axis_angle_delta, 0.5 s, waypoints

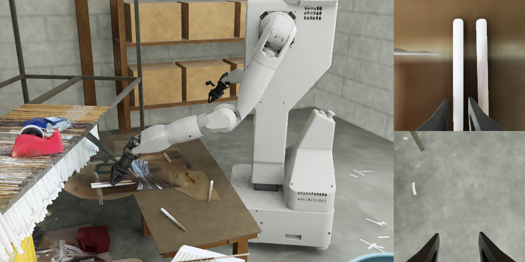R 363 -755 135, 52 -27 -81, -46 -89 0, 41. L 724 303 23, 51 24 -83, 42 -91 0, 21. Base. Camera 120 1944 900, 12 -93 -34, -99 -13 0

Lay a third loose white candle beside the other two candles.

right rotation: 0.09 -0.62 0.78 0.1; gripper: 4.2
left position: 0.0 0.4 0.0; rotation: 0.97 0.04 0.24 0.3; gripper: 2.2
